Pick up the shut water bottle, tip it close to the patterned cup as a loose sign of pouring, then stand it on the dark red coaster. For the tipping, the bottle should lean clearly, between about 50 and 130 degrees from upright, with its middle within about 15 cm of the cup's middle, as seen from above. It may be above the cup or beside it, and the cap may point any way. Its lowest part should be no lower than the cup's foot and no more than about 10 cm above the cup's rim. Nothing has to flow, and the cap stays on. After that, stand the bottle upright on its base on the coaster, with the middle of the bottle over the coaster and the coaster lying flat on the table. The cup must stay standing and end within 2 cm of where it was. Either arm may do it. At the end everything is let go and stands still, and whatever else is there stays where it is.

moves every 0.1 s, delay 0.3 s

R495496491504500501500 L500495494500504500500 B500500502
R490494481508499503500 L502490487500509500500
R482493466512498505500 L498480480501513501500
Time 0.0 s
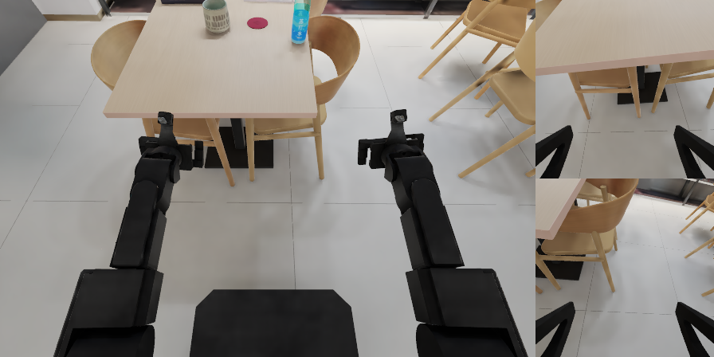C561 R578628346509551586598482499099e583608225 L443629346494552585599513499099e433608227

R478494458514499507500 L496478474500515502500
R476490456516499507500 L495475472501515502500
R478486458516499507500 L495473474502515501500
R479486459515499507500 L495474474501516502500
R478487459516499507500 L495474474501516502500
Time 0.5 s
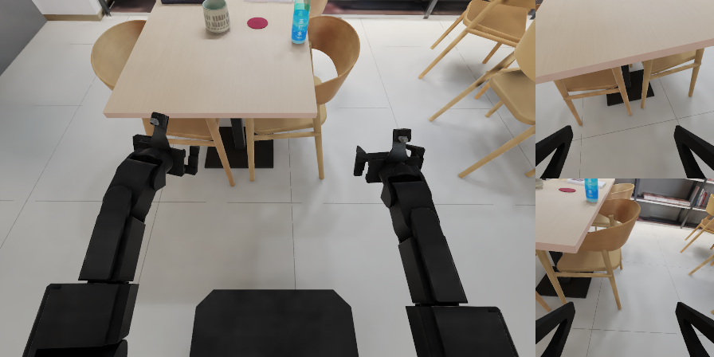C561 R570621333503527596599489500099e579608211 L445622338515552584597511476099e423604222

R480491465513499507500 L495478478501513502500
R482495471509499506500 L495483481501510502500
R488498484504499503500 L498491488500505501500
R493502493 L497497493
R496501498 L500499496
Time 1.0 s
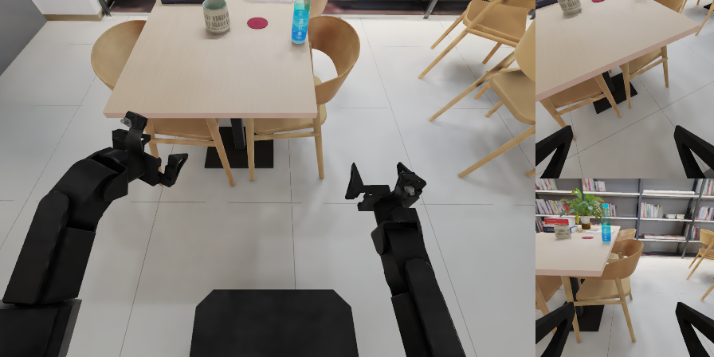C561 R562613316500499600600498500099e574607193 L445611328535551578588511453099e409598216

R496501499 L500500496
R496502499 L500500496
R496502499 L500500496
R497502499 L499500498
R499502499
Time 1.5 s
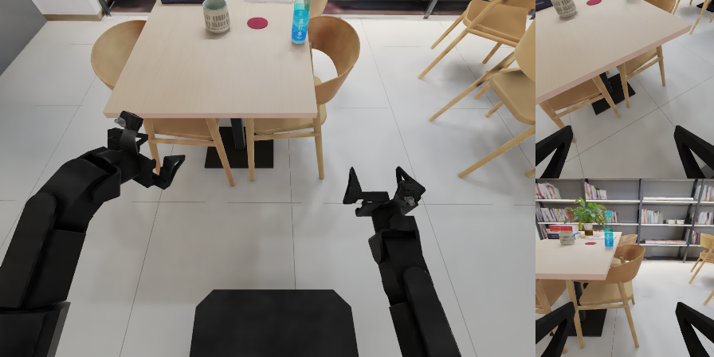C561 R561613315500499600600499500099e573606190 L444610327535552578587512452099e407596215

R500502499
hold
B505501501
B510502501
B514503500
B518504500
B519504500
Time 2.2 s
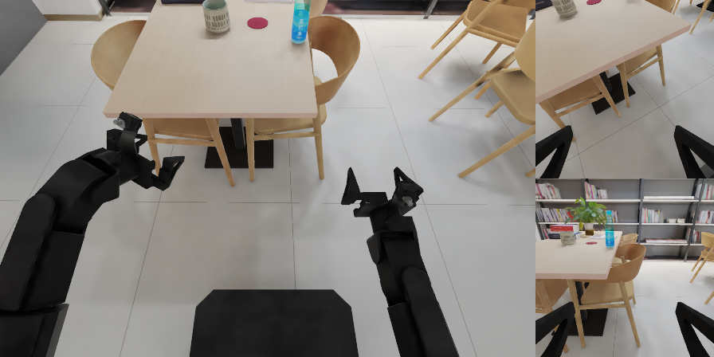C561 R560613314499499600600499501099e572606191 L444610326535552578587512452099e407596216

B520505500
B520505500
B520505500
B520505500
B520505500
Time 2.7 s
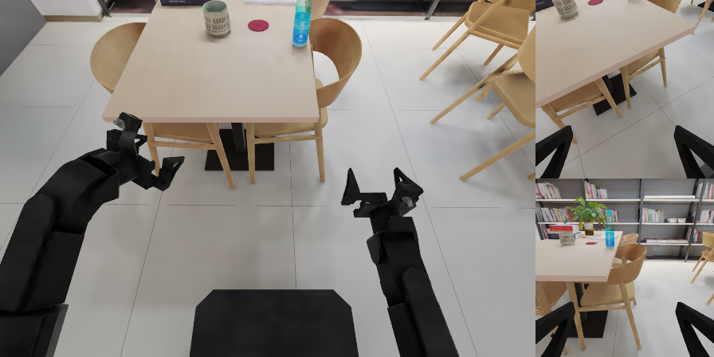C561 R560613314499499600600499501099e572606190 L444610326535552578587512452099e407596215

B519504500
B519504500
B519504500
B520505500
B520505500
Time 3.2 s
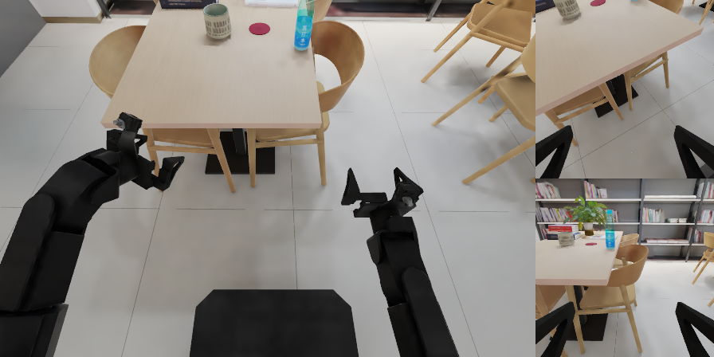C561 R560613314499499600600499501099e572606190 L444610326535552578587512452099e407596215

B520505500
B520505500
B520505500
B520505500
B519505500
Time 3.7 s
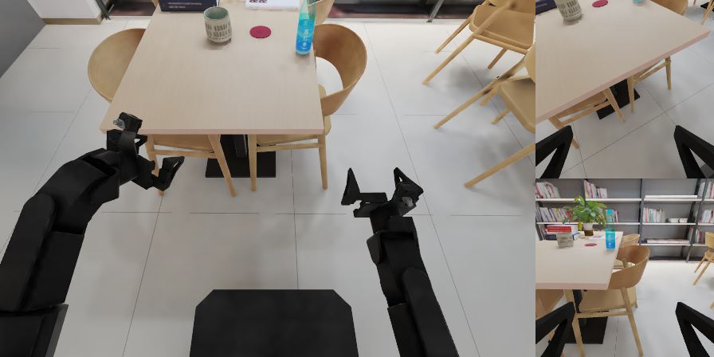C561 R560613314499499600600499501099e572606190 L444610326535552578587512452099e407596215

B519505500
B519504500
B520504500
B520504500
B520505500
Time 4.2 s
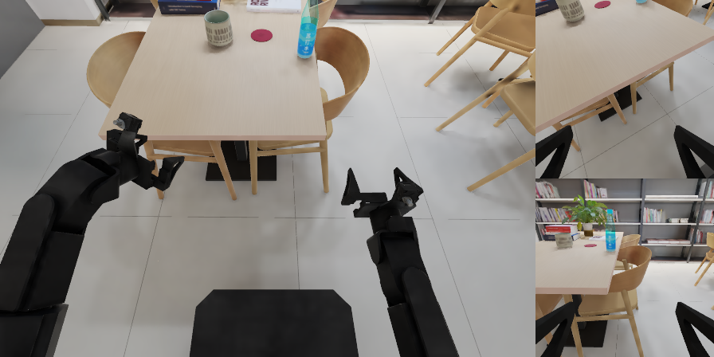C561 R560613314499499600600499501099e572606190 L444610326535552578587512452099e407596215

B520505500
B520505500
B520505500
B519505500
B519505500
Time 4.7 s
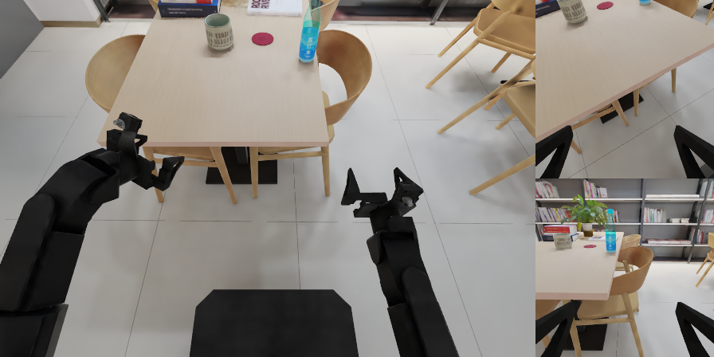C561 R560613314499499600600499501099e572606190 L444610326535552578587512452099e407596215

B519504500
B519504500
B520504500
B520505500
B520505500
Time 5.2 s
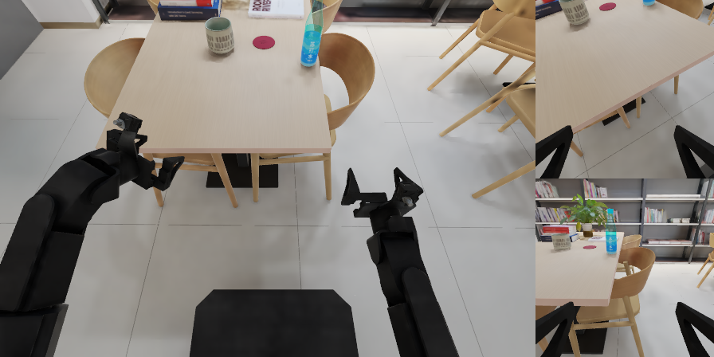C561 R560613314499499600600499501099e572606190 L444610326535552578587512452099e407596215

B520505500
B520505500
B520505500
B520505500
B519505500
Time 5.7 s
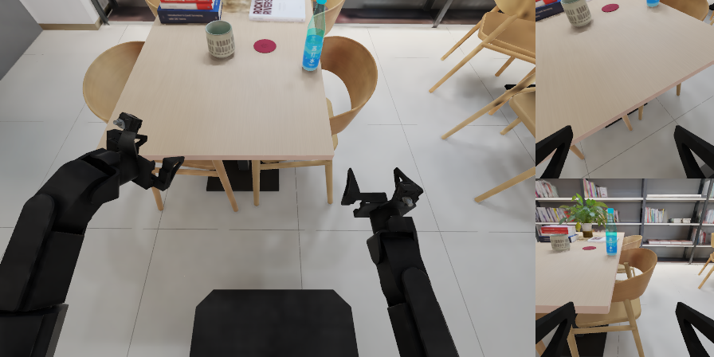C561 R560613314499499600600499501099e572606190 L444610326535552578587512452099e407596215

B519504500
B519504500
B519504500
B520505500
B520505500
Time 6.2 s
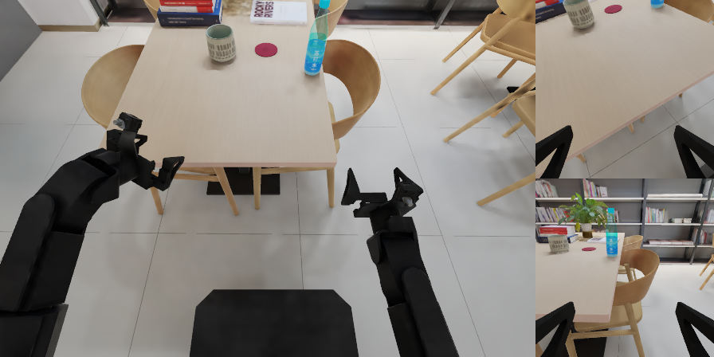C561 R560613314499499600600499501099e572606190 L444610326535552578587512452099e407596215

B520505500
B520505500
B520505500
B520505500
B520505500
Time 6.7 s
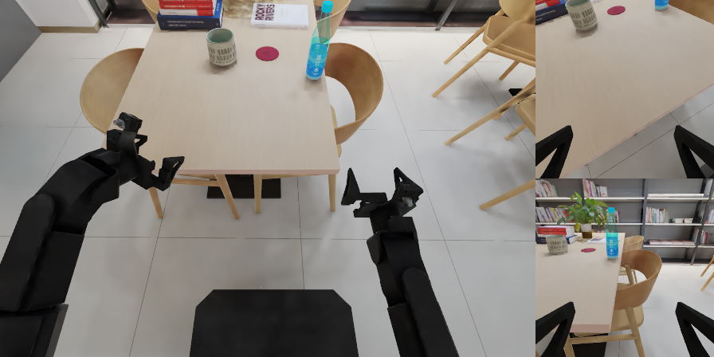C561 R560613314499499600600499501099e572606190 L444610326535552578587512452099e407596215

B519504500
B519504500
B519504500
B519505500
B520505500
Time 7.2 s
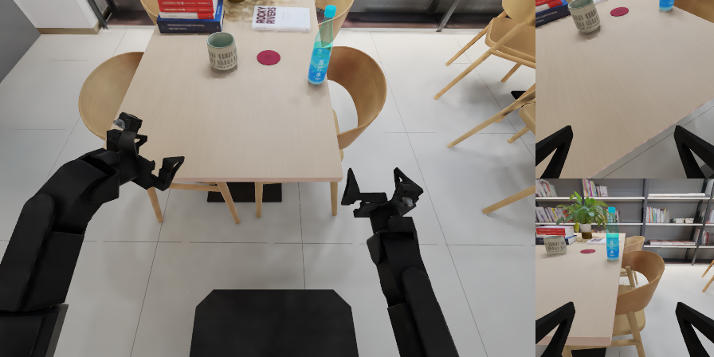C561 R560613314499499600600499501099e572606190 L444610326535552578587512452099e407596215

B520505500
B520505500
B520505500
B520505500
B520504500
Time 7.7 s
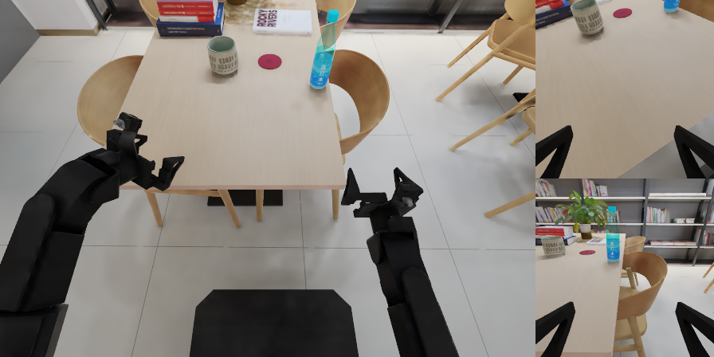C561 R560613314499499600600499501099e572606190 L444610326535552578587512452099e407596215

B520504500
B519504500
B519505500
B519505500
B519505500
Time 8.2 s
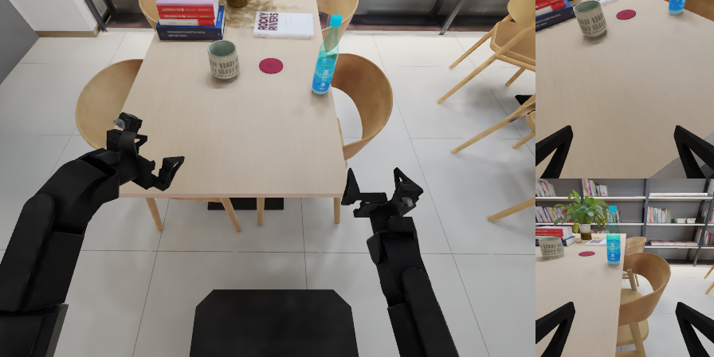C561 R560613314499499600600499501099e572606190 L444610326535552578587512452099e407596215

B520505500
B520505500
B520505500
B520505500
B520504500
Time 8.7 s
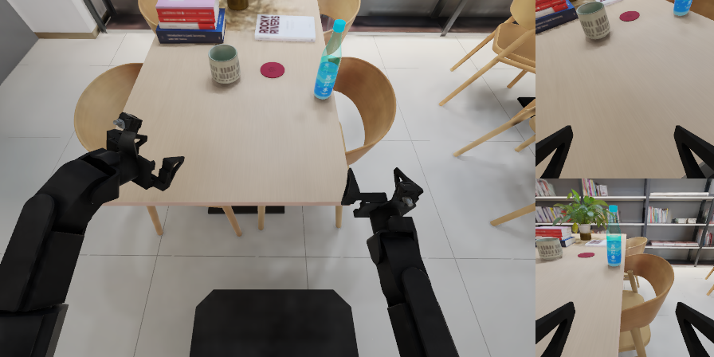C561 R560613314499499600600499501099e572606190 L444610326535552578587512452099e407596215

B520504500
B519504500
B519505500
B519505500
B519505500
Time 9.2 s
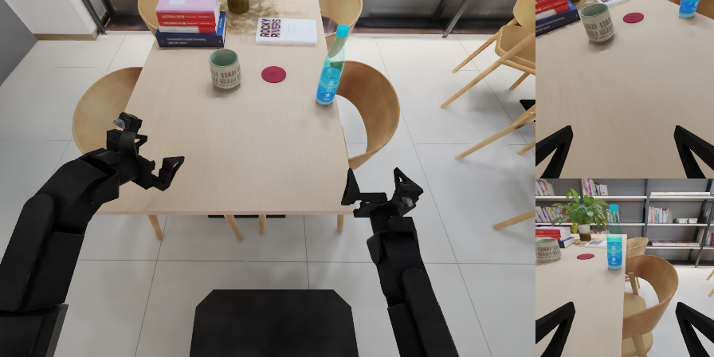C561 R560613314499499600600499501099e572606190 L444610326535552578587512452099e407596215

B520505500
B520505500
B520505500
B520504500
B520504500
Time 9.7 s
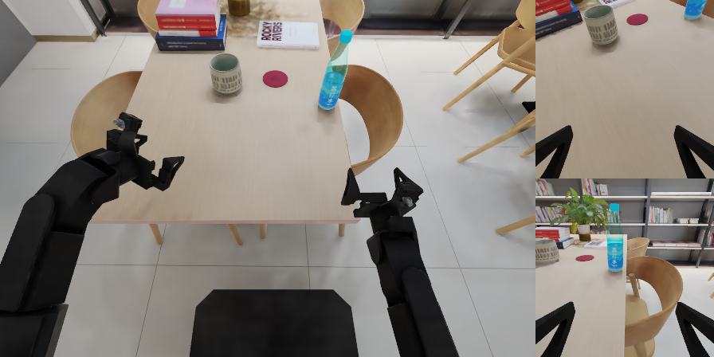C561 R560613314499499600600499501099e572606190 L444610326535552578587512452099e407596215

B520504500
B519505500
B519505500
B519505500
B520505500
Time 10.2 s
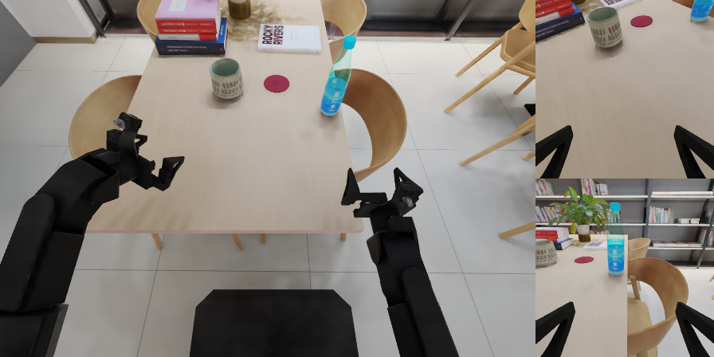C561 R560613314499499600600499501099e572606190 L444610326535552578587512452099e407596215

B520505500
B520505500
B520505500
B520504500
B519504500
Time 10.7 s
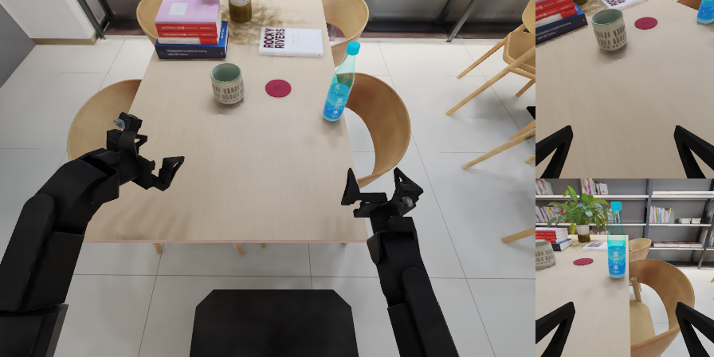C561 R560613314499499600600499501099e572606190 L444610326535552578587512452099e407596215

B519504500
B519505500
B520505500
B520505500
B520505500
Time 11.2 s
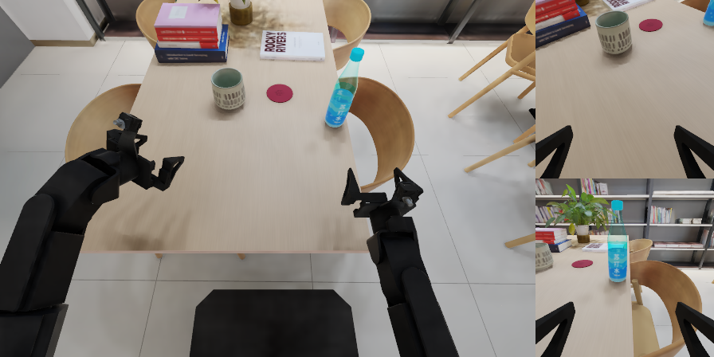C561 R560613314499499600600499501099e572606190 L444610326535552578587512452099e407596215

B520505500
B520505500
B520504500
B519504500
B519504500
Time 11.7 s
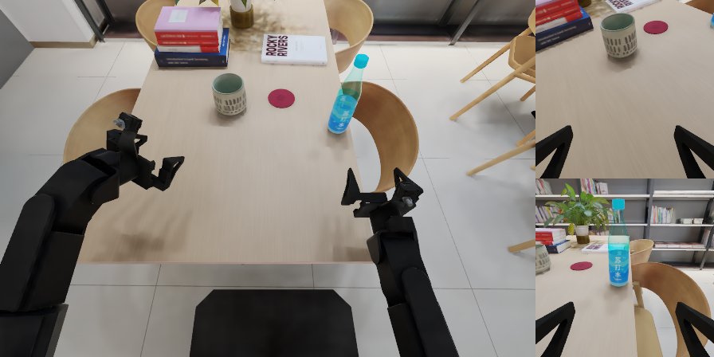C561 R560613314499499600600499501099e572606190 L444610326535552578587512452099e407596215

B519505500
B519505500
B520505500
B520505500
B520505500
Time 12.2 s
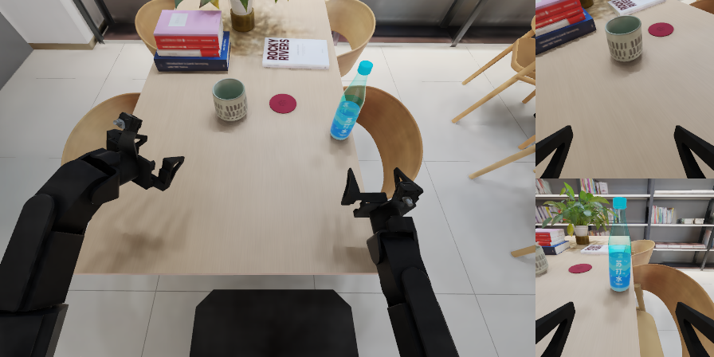C561 R560613314499499600600499501099e572606190 L444610326535552578587512452099e407596215

B520505500
B520505500
B520504500
B520504500
B519504500
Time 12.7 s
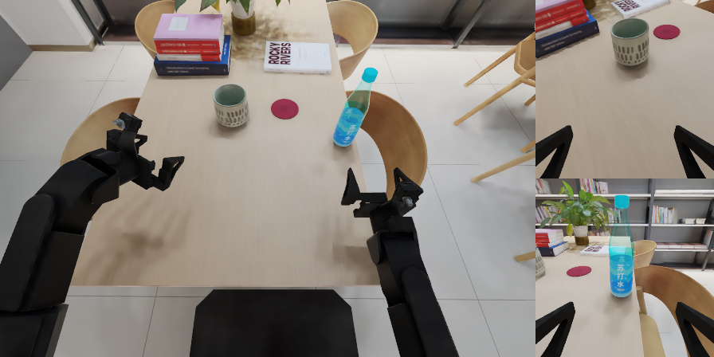C561 R560613314499499600600499501099e572606190 L444610326535552578587512452099e407596215

B519505500
B519505500
B519505501
B515504500
B510503500
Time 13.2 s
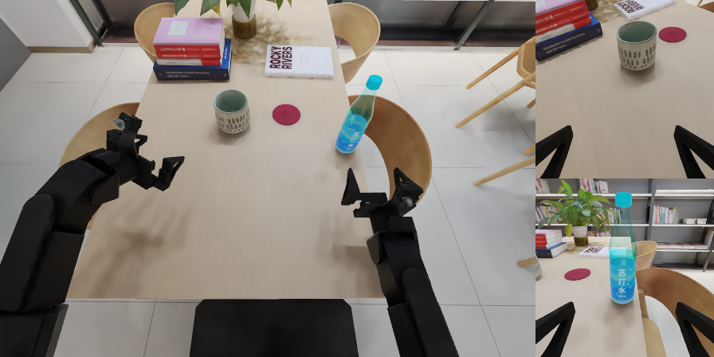C561 R560613314499499600600499501099e572606190 L444610326535552578587512452099e407596215

B506502500
hold
hold
hold
hold
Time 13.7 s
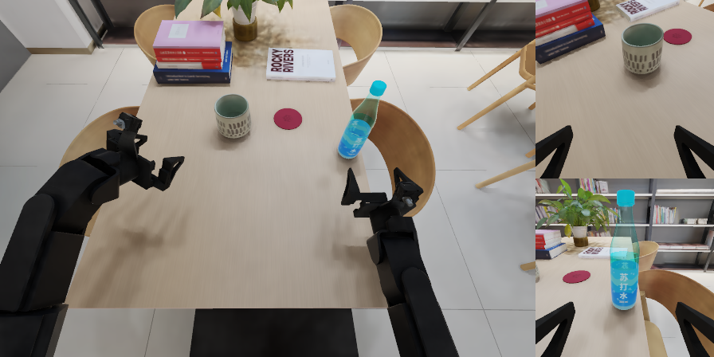C561 R560613314499499600600499501099e572607191 L444610326535552578587512452099e407596215

R499508510
R499517520
R497525537500501501500
R496529547
R495522540
R497514529
R497508512
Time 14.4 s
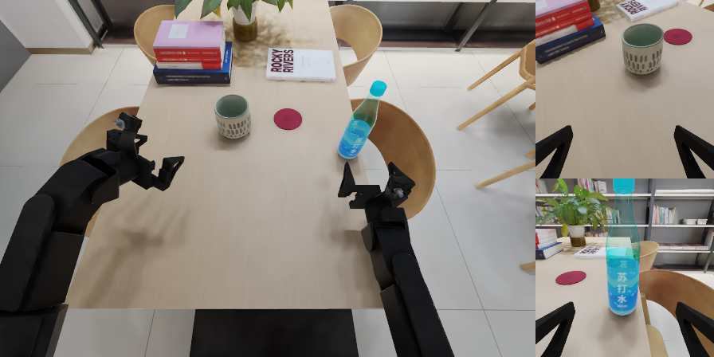C561 R560620326501497600600500499099e572609199 L444610326535552578587512452099e407596215

R497506504
R496501501
R496500502
R497500502
R496500502
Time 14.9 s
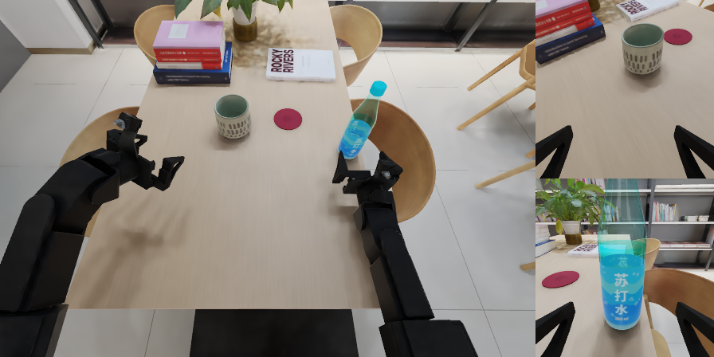C561 R560623333501499600600500499099e571610209 L444610326535552578587512452099e407596215

R497500502
R498500501
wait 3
R500500510
R500500521499501500500
R500498532
R499498536
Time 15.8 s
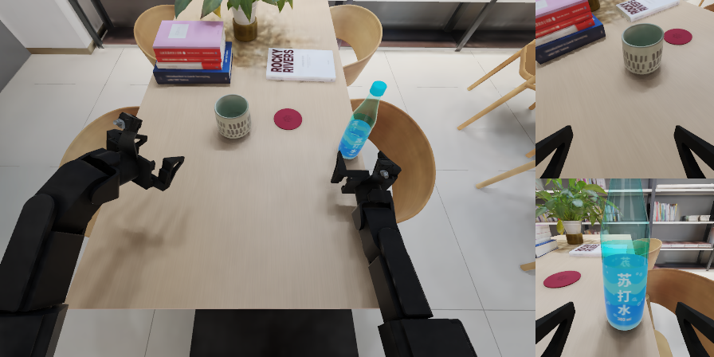C561 R559624334501499600600500499099e570611213 L444610326535552578587512452099e407596215

R500503531
R501505526
R500506517
R500504511
R500503505e506498507
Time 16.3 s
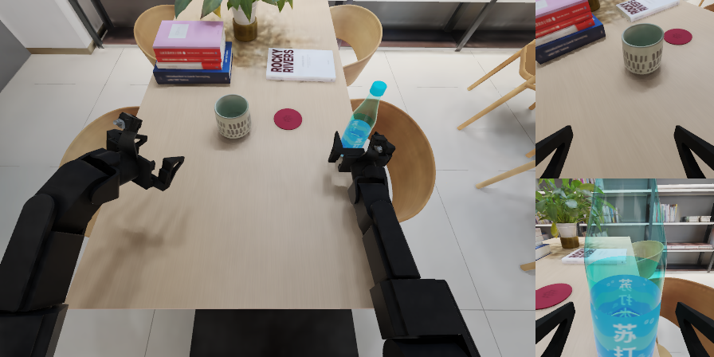C561 R559622350502499600600501498099e570611225 L444610326535552578587512452099e407596215

R500502502e506499504
R501501501500499499460
R507501501500501498460
R508500501500501498460
R506500500500500499460
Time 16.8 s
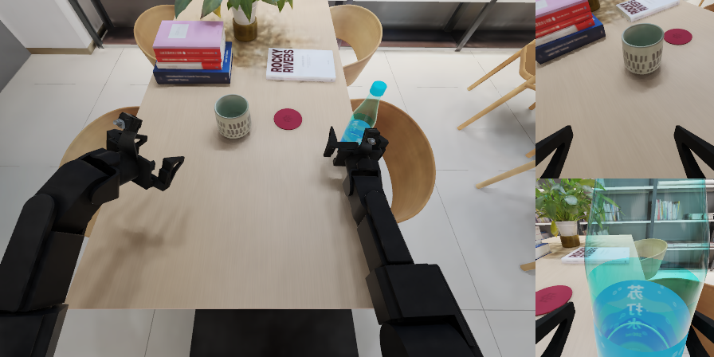C561 R557623353501499600600502499085e570610230 L444610326535552578587512452099e407596215

R506500500500500499460
R507500500500500498460
R505500500500500499460
R503489500
R501479500
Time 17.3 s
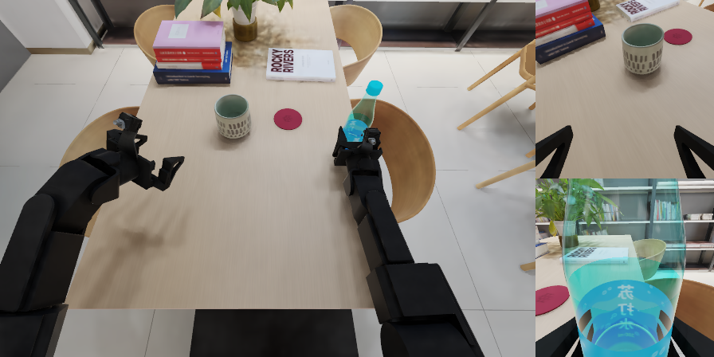C561 R559623353502499600600501498056e570610230 L444610326535552578587512452099e407596215

R501467499
R501457498
R500469498503500500490
R501486496
R501499496
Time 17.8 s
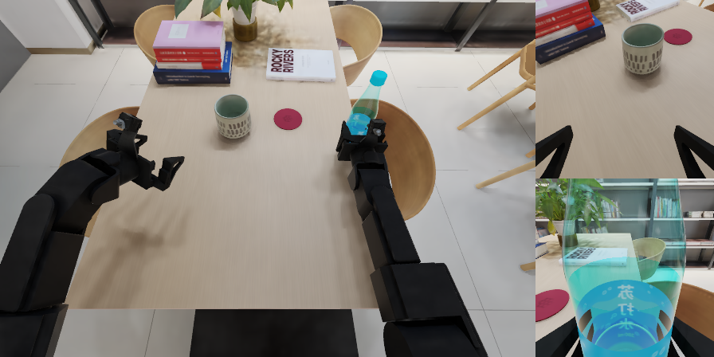C561 R559615354501502600600500499056e571610230 L444610326535552578587512452099e407596215

R501500496
R501499497
R501499497
R501499497
hold
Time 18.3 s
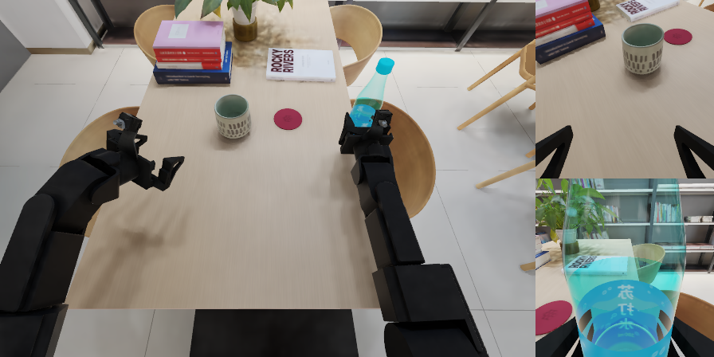C561 R559612354501501600600501499056e572610230 L444610326535552578587512452099e407596215

hold
hold
hold
hold
R494500504501499495490
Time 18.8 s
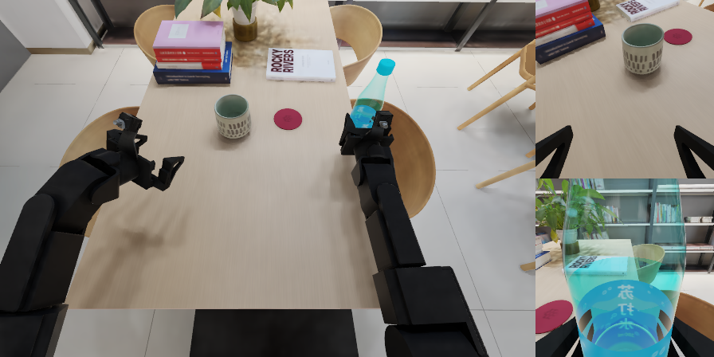C561 R559611353501500600600501499056e572610230 L444610326535552578587512452099e407596215

R487499508502499490490
R476501514501497486490
R468498520502495482490
R465494523503495481490
R466497522502495481490
R466498522502495481490
R466498522502495482490
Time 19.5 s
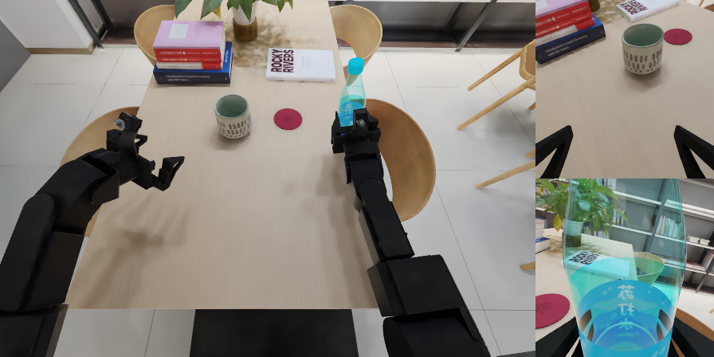C561 R550611358497496600596472502056e572609236 L444610326535552578587512452099e407596215

R467499521502496482490
R466498521502496481490
R464498521501495481490
R462497521502495481490
R462496521503495481490
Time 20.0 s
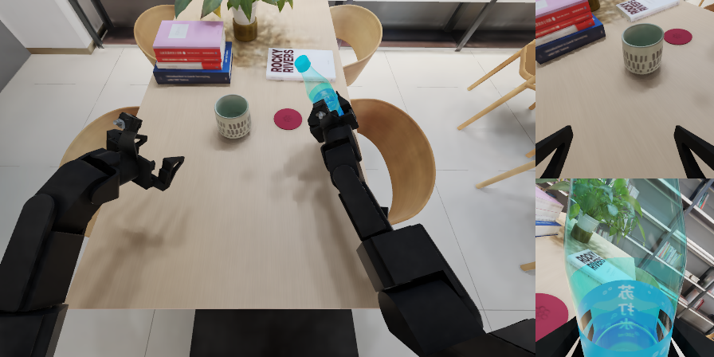C561 R536609368488495599576436506056e571605250 L444610326535552578587512452099e407596215

R461497521502495482490e492484535
R461496520502496482490
R462495520502495480490
R463495520502495481490
R462495520503495481490
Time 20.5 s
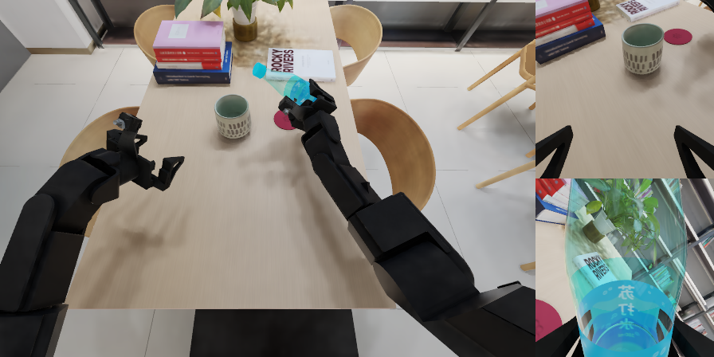C561 R522608376481496598551414506056e569599263 L444610326535552578587512452099e407596215

R467495516502496486490
R474496512501497490490
R484499506500498494490
R489498504
R491496502
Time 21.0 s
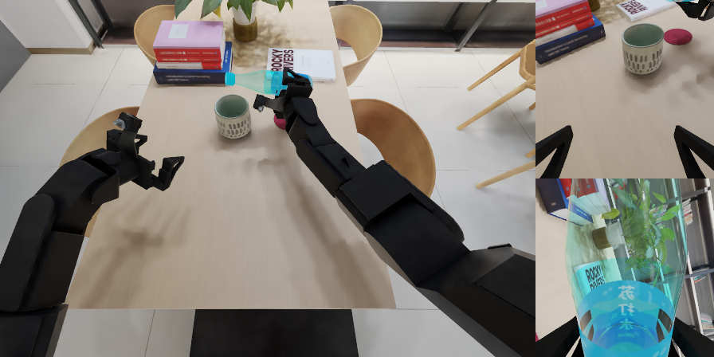C561 R510607384474499597523403506056e566592274 L444610326535552578587512452099e407596215

R491495502
R491495502
R492495502
R494496501
R498498501
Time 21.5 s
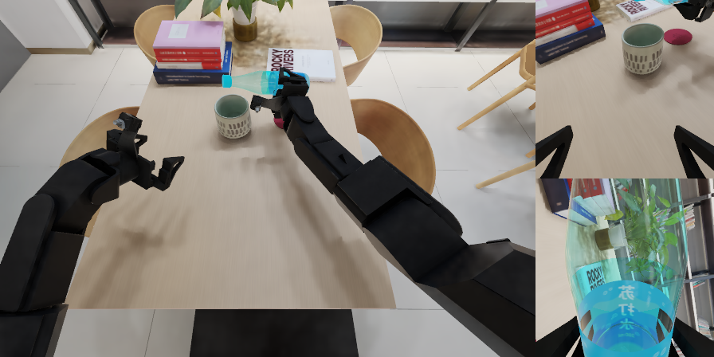C561 R509608384474500596522403506056e565591276 L444610326535552578587512452099e407596215

hold
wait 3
R501501500499501506490
R502503500498501511490
R505507500495501518490
R510511499493502522490
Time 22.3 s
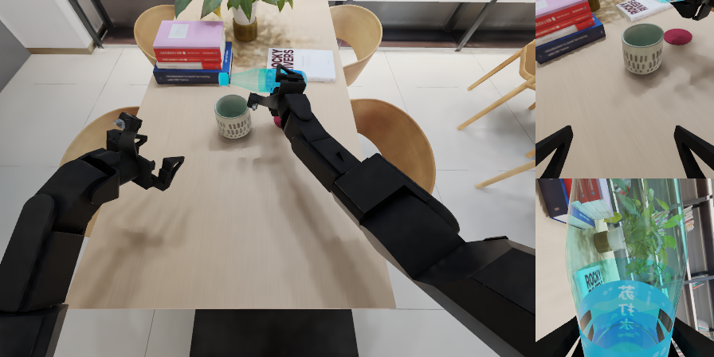C561 R508606384473499596523403505056e563591276 L444610326535552578587512452099e407596215

R513513498492503523490
R511517496491503524490
R510517496492503524490
R510514497493502523490e497505493
R510514497492502523490e500504494
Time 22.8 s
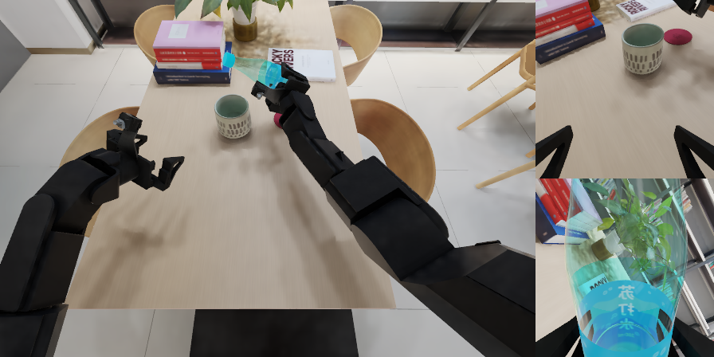C561 R509606385474497596557419513056e560592274 L444610326535552578587512452099e407596215

R510514497493501521490
R512515497493502523490
R512515497492503524490
R509515496492502523490
R510514496493502523490
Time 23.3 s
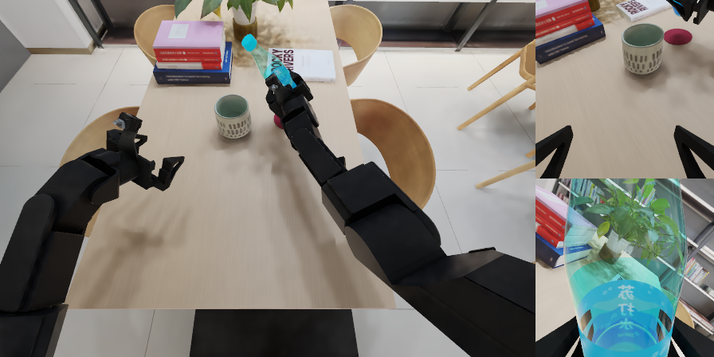C561 R512608386476496597585450519056e557594272 L444610326535552578587512452099e407596215

R511514496493503524490
R512514496492503524490e503504494
R509518496494502518490e505502497
R506522495497499508490
R510527496496501504490
